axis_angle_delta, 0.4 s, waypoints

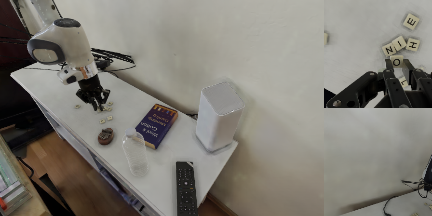R 399 -35 39, -1 0 -100, 61 -80 0, 18. Camera 164 -610 563, 53 48 -70, 65 -76 -3

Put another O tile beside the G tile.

position: 1.6 8.2 0.6; rotation: 0.01 0.00 1.00 27.6; gripper: 0.0
